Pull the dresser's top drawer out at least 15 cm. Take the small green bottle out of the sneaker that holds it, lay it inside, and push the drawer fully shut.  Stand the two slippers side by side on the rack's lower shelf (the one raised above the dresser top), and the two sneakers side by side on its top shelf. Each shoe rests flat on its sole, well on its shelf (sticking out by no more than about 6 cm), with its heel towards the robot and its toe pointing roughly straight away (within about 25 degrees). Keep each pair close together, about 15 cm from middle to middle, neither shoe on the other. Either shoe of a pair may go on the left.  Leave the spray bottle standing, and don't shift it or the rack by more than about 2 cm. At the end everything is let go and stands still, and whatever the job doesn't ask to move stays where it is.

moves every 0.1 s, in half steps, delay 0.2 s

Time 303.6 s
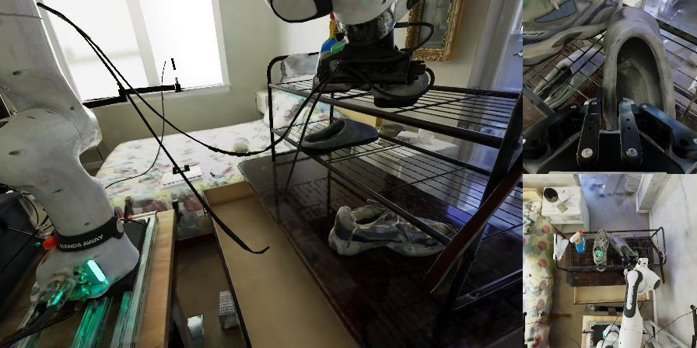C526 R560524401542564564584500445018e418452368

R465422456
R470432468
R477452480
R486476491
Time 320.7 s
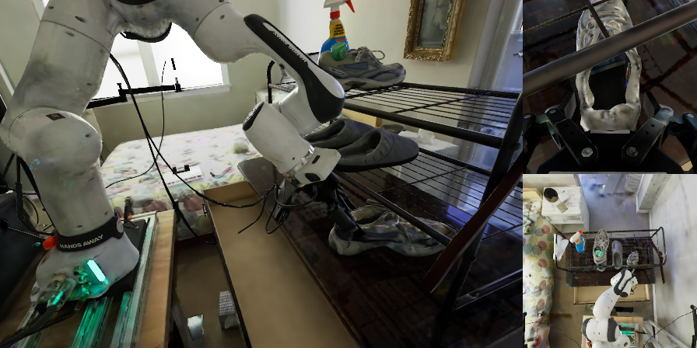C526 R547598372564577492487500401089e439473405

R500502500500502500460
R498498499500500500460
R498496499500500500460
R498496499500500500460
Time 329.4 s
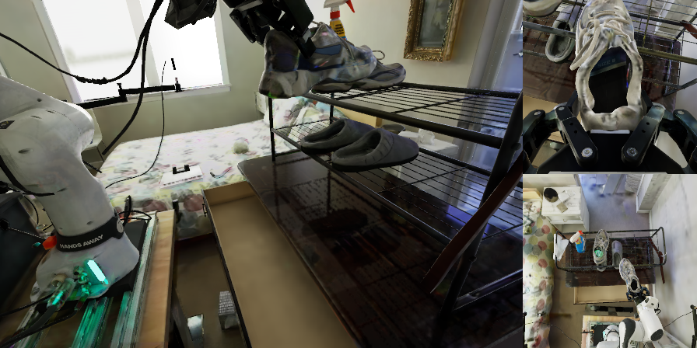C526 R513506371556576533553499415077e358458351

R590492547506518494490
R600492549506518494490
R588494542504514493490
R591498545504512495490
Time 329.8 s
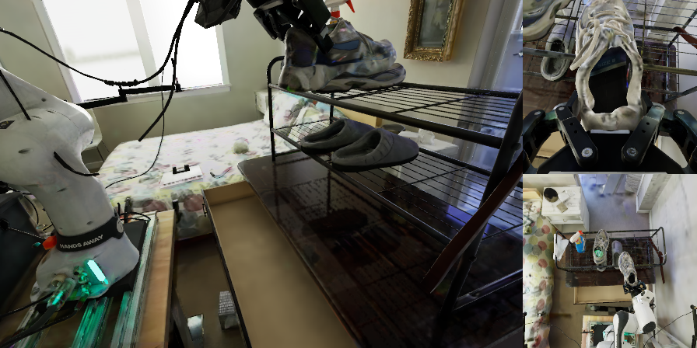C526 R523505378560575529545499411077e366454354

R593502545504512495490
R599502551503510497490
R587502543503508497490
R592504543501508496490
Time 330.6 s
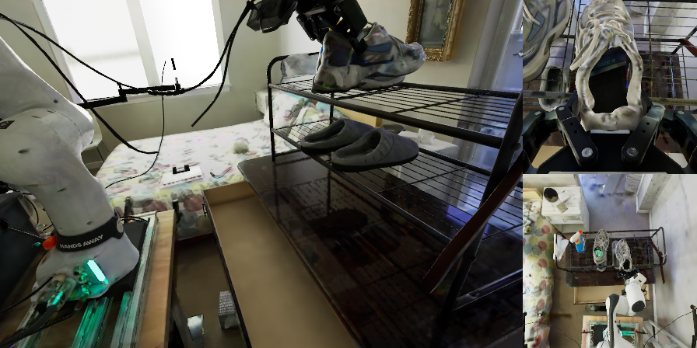C526 R542508392560576525537501407077e387448363

R595506538497508495490
R597504538497508495490
R584502532498506493490
R572512524498506493490
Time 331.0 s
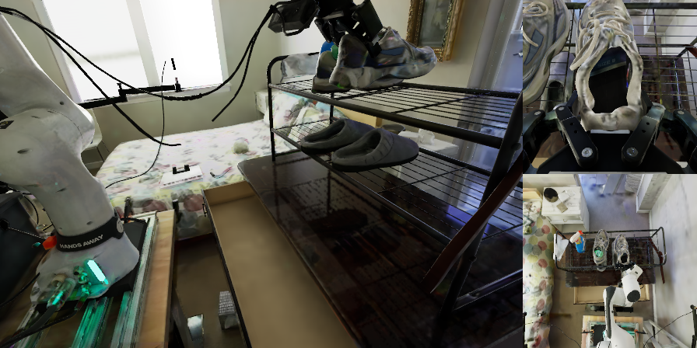C526 R552510399560577523534501406077e398448366

R560520516498504493490
R551522511500504494490
R545520510500504494490
R538512505500502492490
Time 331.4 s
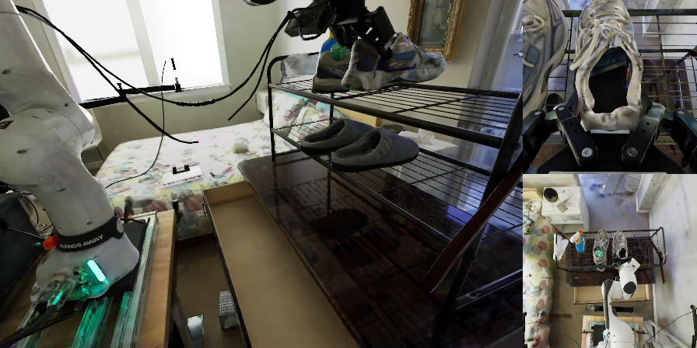C526 R560513404559578521533501405077e407449369

R530508503499502491490
R525508501499502491490
R521508500499502491490
R519510500500502492490
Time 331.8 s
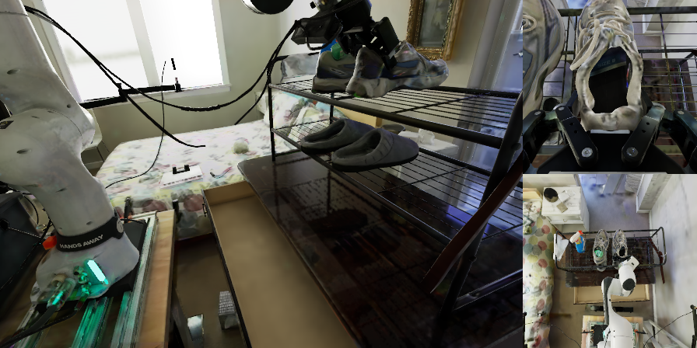C526 R563517405559578521532501405077e411450370

R517512499500500492490
R515510498500500492490
R513506498500500492490
R511504497500500492490
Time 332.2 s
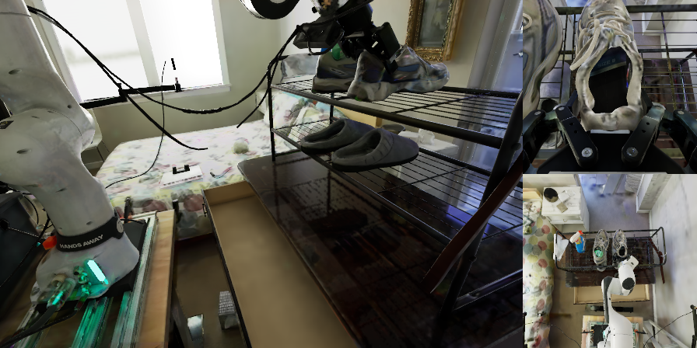C526 R563519405559578520531501405077e412450371

R511504499500500492514
R511504499500500492512
R509504499500500492512
R505508497499500496505
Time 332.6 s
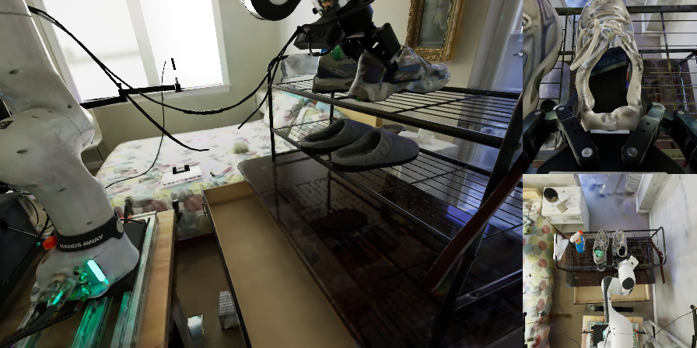C526 R564519405560577520531501405080e413450371

R501512498
R498510499
R496506499
R496502499
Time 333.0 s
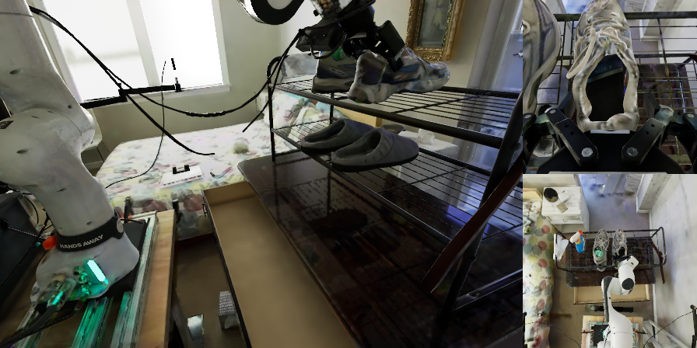C526 R565519405562576520531500405089e413450371

hold
hold
hold
hold
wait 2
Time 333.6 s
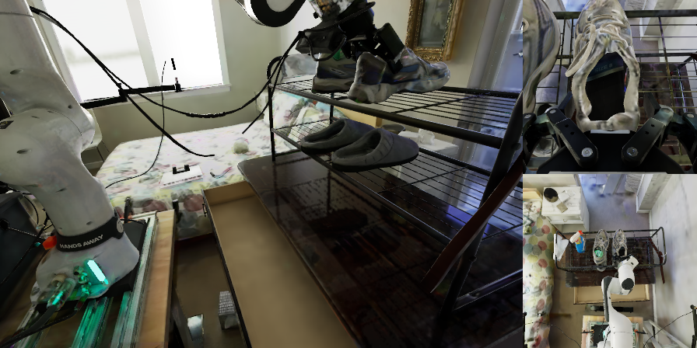C526 R565520405562576520531500405089e413450371

hold
R477492493
R456484487
R433476479
R416470474
R404466473
R396466472503500503500
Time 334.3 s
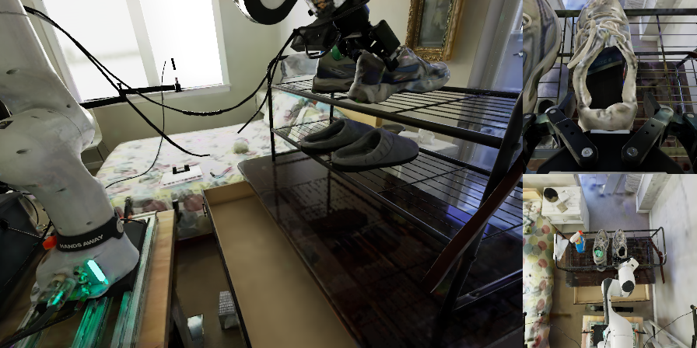C526 R561518403563575520531499405089e409449370

R396460485512500508460
R401454497521500513460
R407444516532502518460
R415438532539502522470
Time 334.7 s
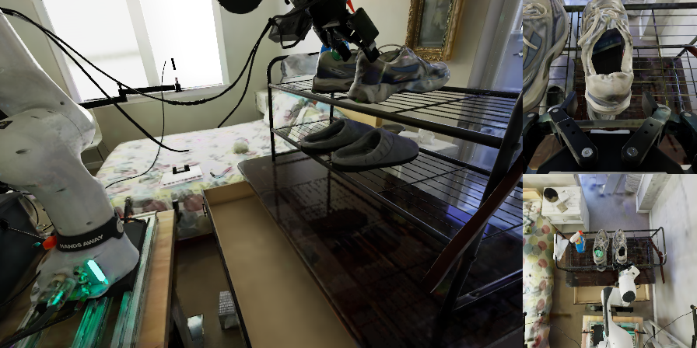C526 R550511400563575522530502405081e396448366

R431440554545500522479
R449444570549500523488
R476456585547500523500
R498466594545500522500
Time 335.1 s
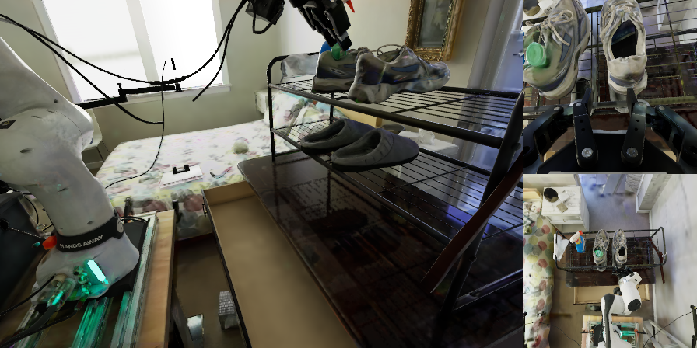C526 R539502404557574534528522406047e386448363

R512476583538502520500
R522484578531502520500
R529488570528502519500
R531490564524502516500
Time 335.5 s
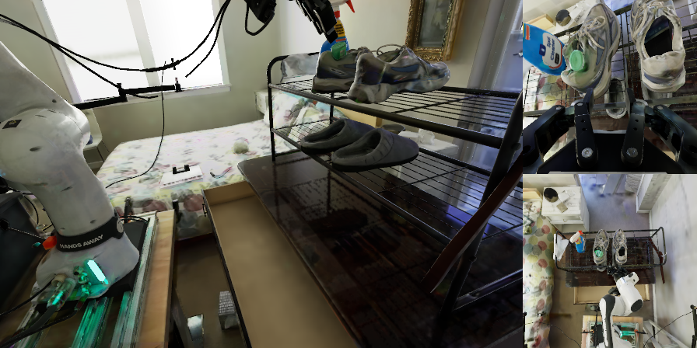C526 R536497416552570549527542413046e386449361

R529490555521502515500
R527490548519500514500
R522490536513500512500
R520490531514500510500
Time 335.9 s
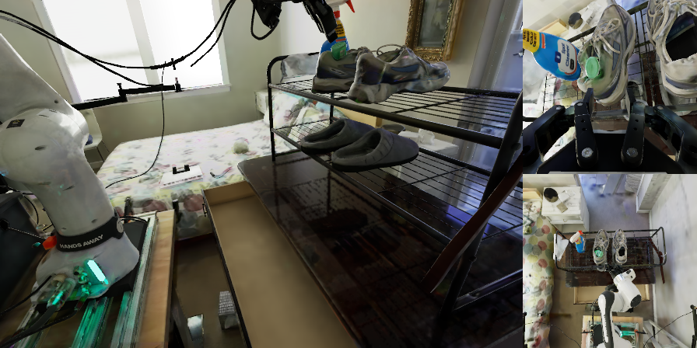C526 R538497423550567555524551417046e391448362

R518490531512500510500
R515490532514500510500
R515492532514500510500
R517492532514500510500
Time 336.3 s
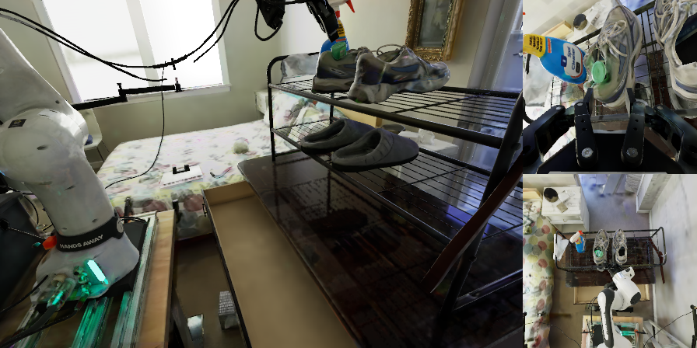C526 R539496426549565558523554419046e393448363

R516494528510500509500
R514494523508500509500
R513494519506500508500
R512492516506500508500
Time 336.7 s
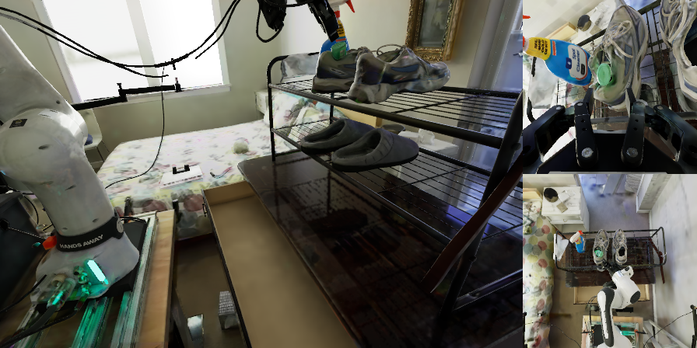C526 R540496429548564560522557421046e394448363

R510492516506500508500
R510494516506500508500
R509496513506500506500
R508498509505500506500
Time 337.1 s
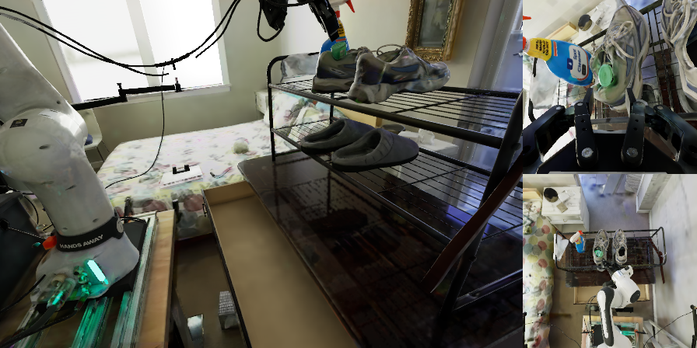C526 R541496430547564560522558422046e395448364

R505500506
hold
hold
hold
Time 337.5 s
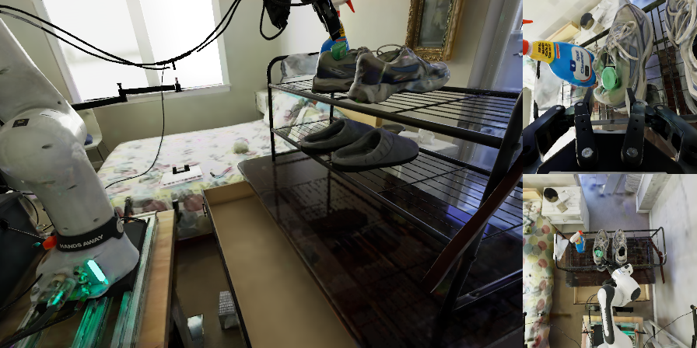C526 R542495431545564562520560423046e397448364

R496498499
R497500497
R497500497
R497500497
R496500499
R496500499
R496500499
R496500499
R496500499
R496500499
R496500499
R496500499
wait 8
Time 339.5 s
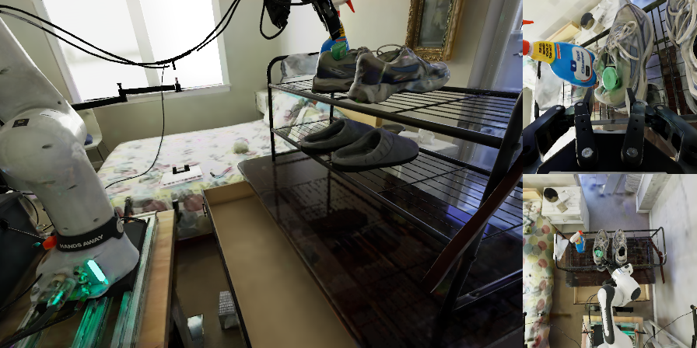C526 R542495431545564562520561423046e398448364

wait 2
R512514514499502498500
R525528529
R537542543499504496500
R553554554498506493500
R559556554497506491500
R558552551497506491500
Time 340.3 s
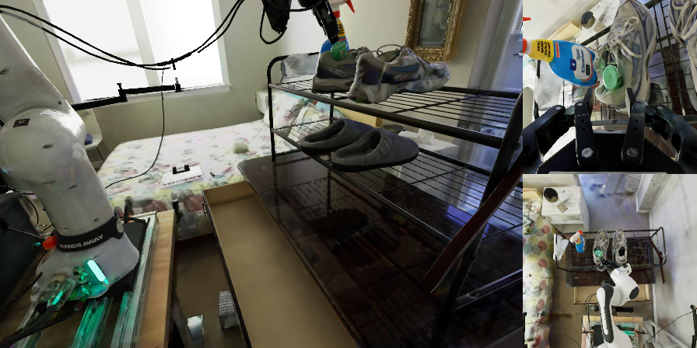C526 R542498434545564562519561423046e399448365

R548532534496506493500
R540512521498504493500
R534498512500502494500
R529490509500502494500
